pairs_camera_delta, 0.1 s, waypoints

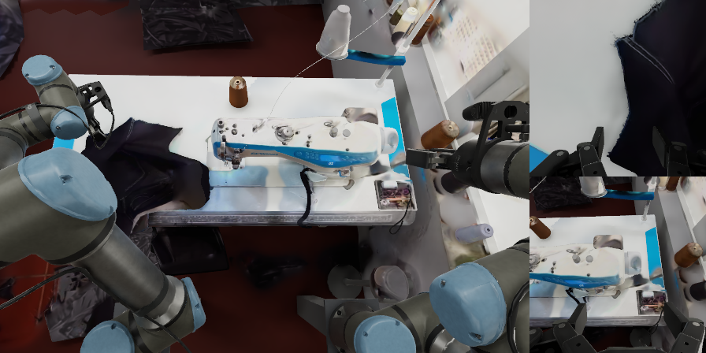R 326 -44 604, -7 -18 98, 100 1 7, 87. L -538 -148 997, -5 32 95, 55 80 -24, 57. Camera 962, 5 -31 -95

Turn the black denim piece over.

L: position x=+1 y=+6 z=+17 rotation rx=+0.1 ry=+0.1 rz=+0.2 grip=-40
